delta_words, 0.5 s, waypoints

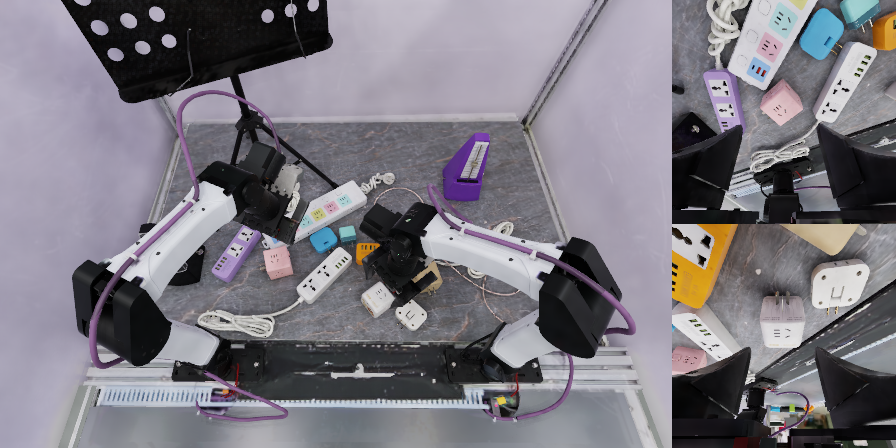R 85 759 260, -1 100 0, 60 0 -80, 80. L -161 695 375, 15 95 29, 90 0 -44, 88. Camera 850, -3 87 49, 100 3 0

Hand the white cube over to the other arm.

R right 1 down 49 away 1 cw 1 close 1 L right 0
